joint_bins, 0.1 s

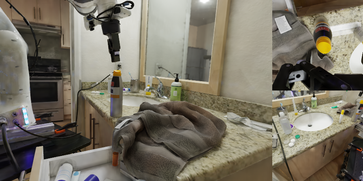R joints -25 -31 -29 -145 -15 126 -6, 352 254 227, 10 12 -99, -78 62 0, 88. Camera 813 -241 205, -57 81 -14, 81 58 4

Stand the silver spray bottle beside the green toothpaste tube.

128 129 127 128 128 129 129 255
